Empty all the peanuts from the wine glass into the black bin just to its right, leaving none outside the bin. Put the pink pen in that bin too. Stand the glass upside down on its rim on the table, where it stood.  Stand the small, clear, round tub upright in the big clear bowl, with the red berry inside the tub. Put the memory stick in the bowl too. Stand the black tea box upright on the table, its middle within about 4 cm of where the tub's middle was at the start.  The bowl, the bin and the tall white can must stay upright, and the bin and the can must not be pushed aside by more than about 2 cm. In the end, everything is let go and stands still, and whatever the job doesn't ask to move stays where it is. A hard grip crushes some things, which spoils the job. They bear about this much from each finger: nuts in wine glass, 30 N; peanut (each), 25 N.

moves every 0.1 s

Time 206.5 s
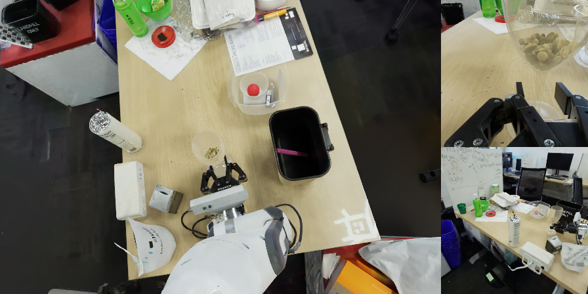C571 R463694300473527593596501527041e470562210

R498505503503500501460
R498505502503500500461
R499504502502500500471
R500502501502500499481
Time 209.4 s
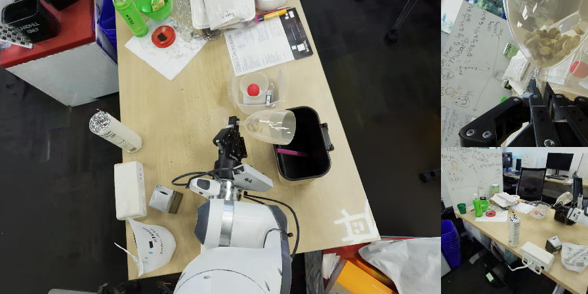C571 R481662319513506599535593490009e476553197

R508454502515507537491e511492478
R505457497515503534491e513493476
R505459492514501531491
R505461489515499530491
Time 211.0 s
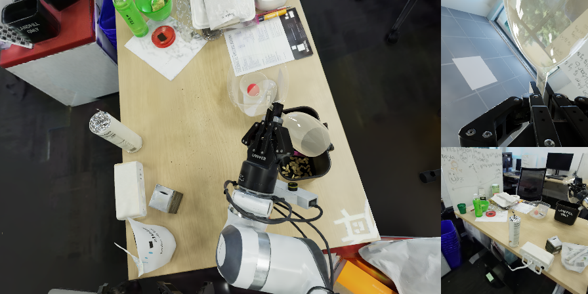C571 R507623307530470591431559542009e490552168

R513483485513494522491
R507487488511494518491
R497491493507495511491
R491494497505495506491
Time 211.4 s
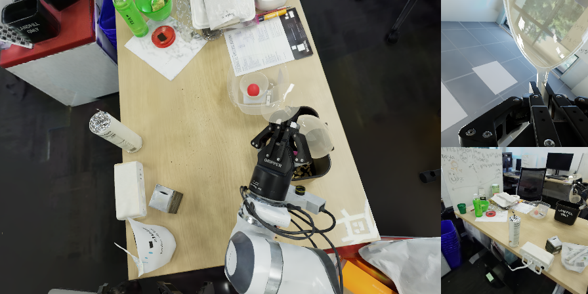C571 R513620303534467588423543546009e492554163

R487495499503496503491
R486496500503496502491
R487496500502496502491
R487497499502496501491
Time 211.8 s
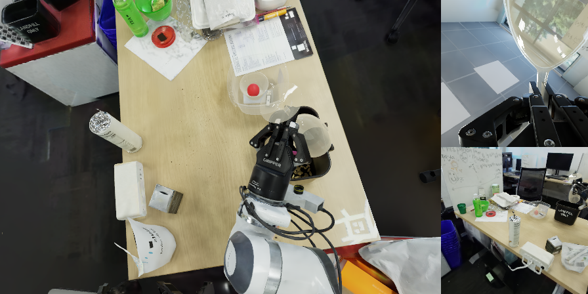C571 R513620303534466588421541546009e492554163

R489497499502497501491
R492498499
R496499500
R498499501
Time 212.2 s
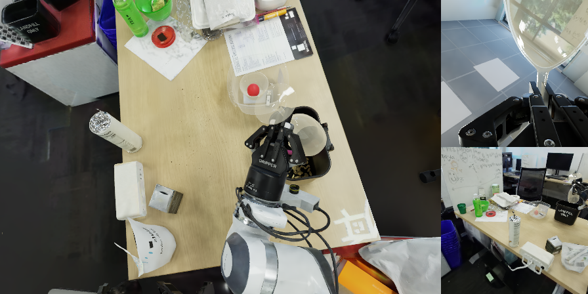C571 R510620303532465588420539545009e492554163

hold
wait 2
R491499502499497501491
R483499504499495504491
R470499505499492507491
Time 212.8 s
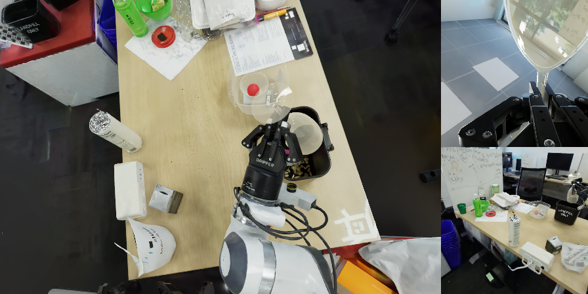C571 R507619303531465588418537543009e491554164

R460500506499490510491
R453504507499489512491
R451507507498489513491
R451512508498489513491
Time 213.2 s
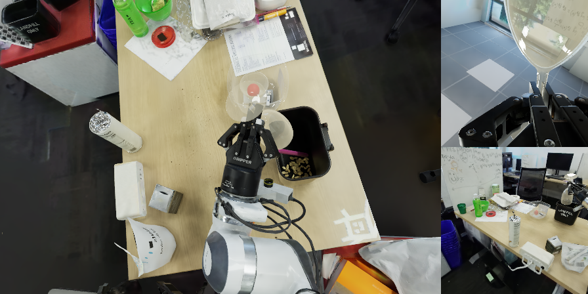C571 R494620306525467591410527534009e491553165

R452516508497490514491
R449524508497491515491
R445531508497491516491
R449539502497493516491
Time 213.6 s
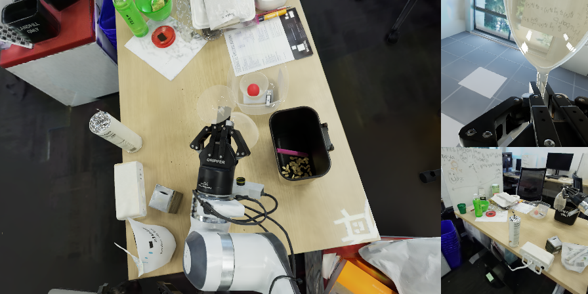C571 R477625308517471594404516523009e491556169

R454546497497495516491
R467554487498498513491
R477558479499500511491
R486562479500501509491
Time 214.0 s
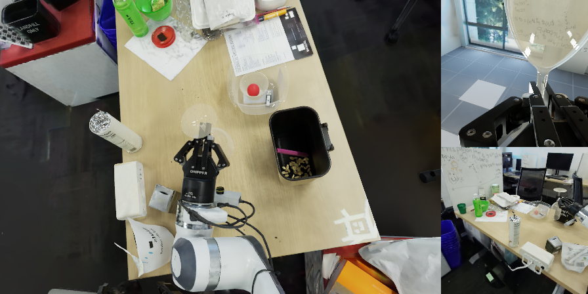C571 R466640304516476596402505517009e495565173

R491564483501502507491
R495557492501502504491
R497551501502502502491
R497541507502502501491
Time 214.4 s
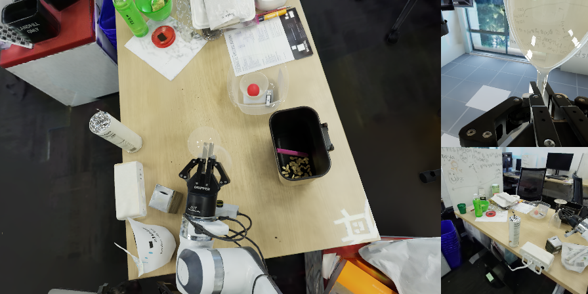C571 R465656299517477596402500517009e499577175

R497534509
R496528508
R497525507
R497519505
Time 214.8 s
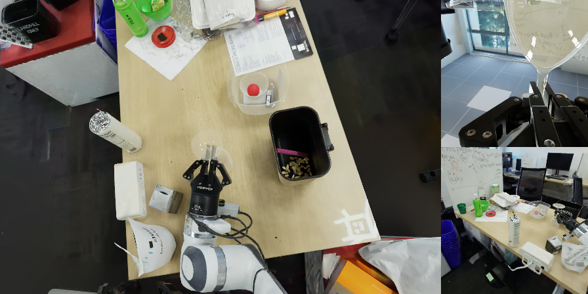C571 R465664300517477596402500518009e500584178

R497513505
R496509504
R496506504
R496506503
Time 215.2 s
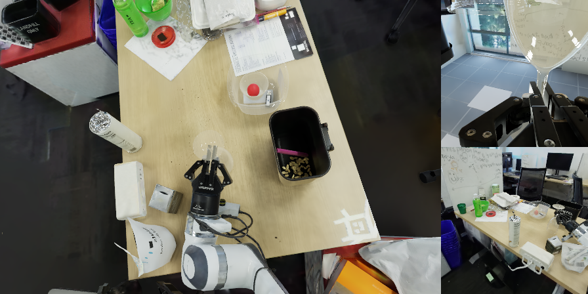C571 R465665300517476596402499518009e500586179

R496505503
R496505503
R497504502
R498503501
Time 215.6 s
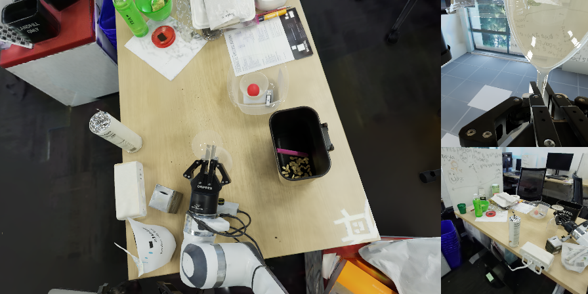C571 R464666301518476595402500519009e500588179

hold
hold
R501498500
R501497500
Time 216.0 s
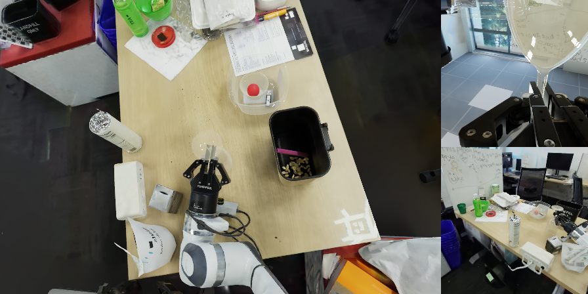C571 R464667301519476595402500519009e501590179

R501497500
R500497499
R500497499
R500497499
R500497499
R500498499499500500533
R500498498499500500533
R500499498499500500533
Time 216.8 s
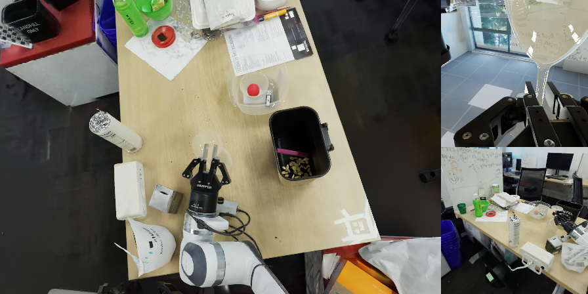C571 R464666301519475595402500519025e501590179

R501500497499500500522
R501502497499500500512
R501503497
R500502498497500501500
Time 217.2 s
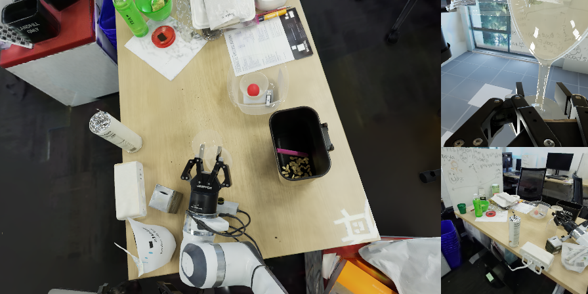C571 R464666301519475595402500519043e501589179

R500501499496500501500
R500500500494500501500
R500499501493500501500
R500498502493499500500
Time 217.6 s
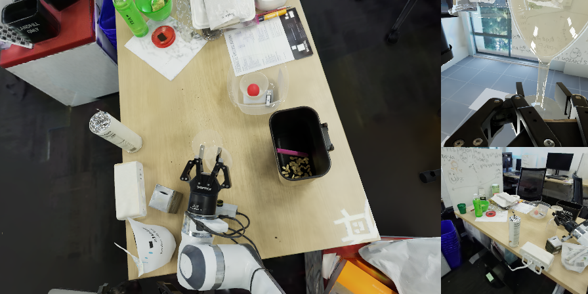C571 R464665300519479596402500519043e501586178

R499498501493499500500
R500499500492498500500
R500500500492498501500
R499500497488497501500
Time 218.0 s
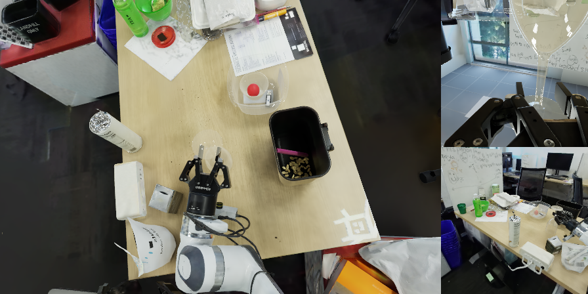C571 R464665300518486597402501518043e500581176

R499500495485496502500
R498499485479494503500
R497499476474493503500
R497498466473493504500
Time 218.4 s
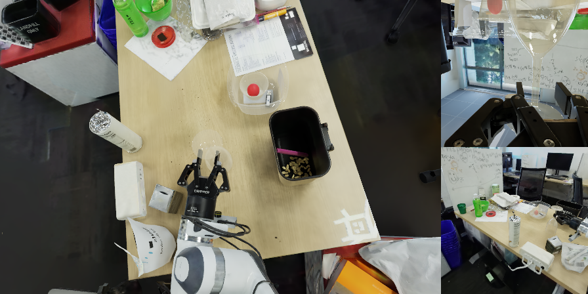C571 R462667296513506599401501513043e498570172

R497497460474494503500
R498497464479495503500e473442478
R499497471484497502500e479458481
R501496484491499502500
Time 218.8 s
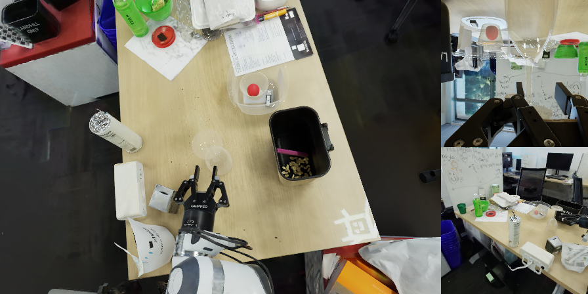C571 R461667286507527596400502507043e491554166

R502496494495500502500
R501496501498501503500
R501496505499501503500
R501495506
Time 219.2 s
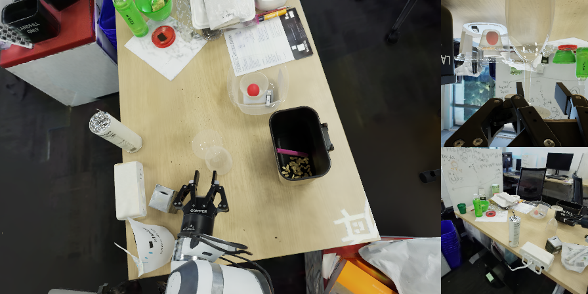C571 R460668283507530595400502507043e490552164

R502495507
R503495506
R504497505
R504498504
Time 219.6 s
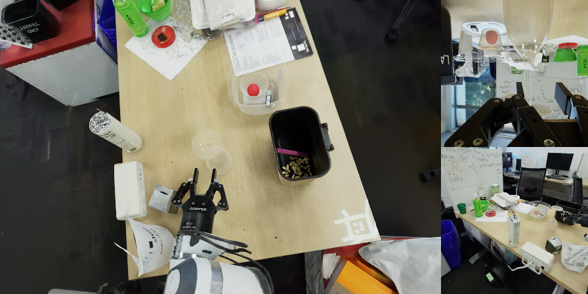C571 R461666284507531595400500507043e489551164

R503500502
hold
hold
hold
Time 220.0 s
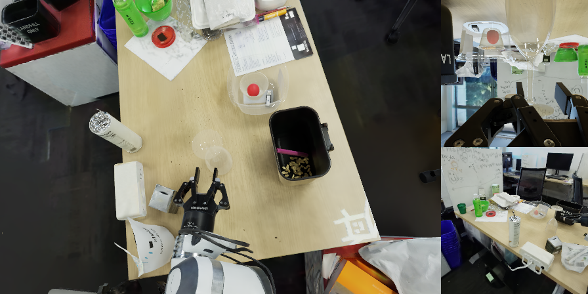C571 R461666285507531595400500507043e489551164

hold
hold
hold
hold
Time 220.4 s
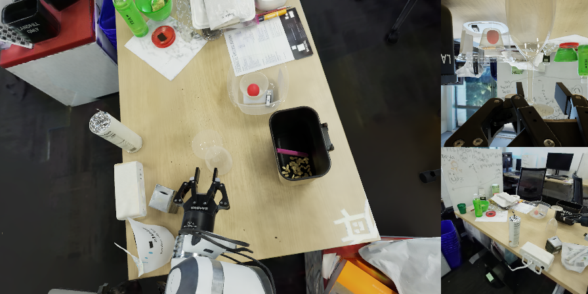C571 R461666285507531595400500507043e489551164

hold
hold
hold
hold
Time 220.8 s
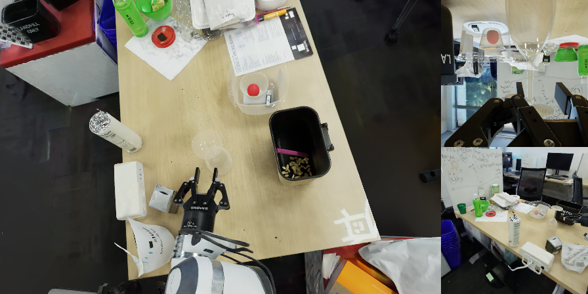C571 R461666285507531595400500507043e489551164

hold
hold
hold
hold
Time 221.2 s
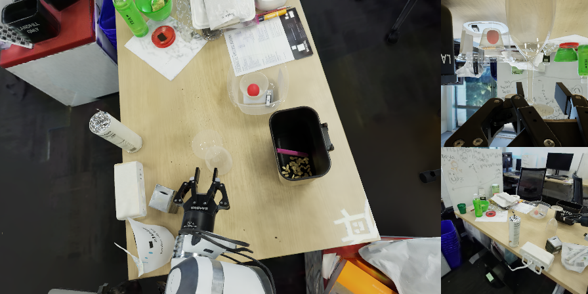C571 R461666285507531595400500507043e489551164

done
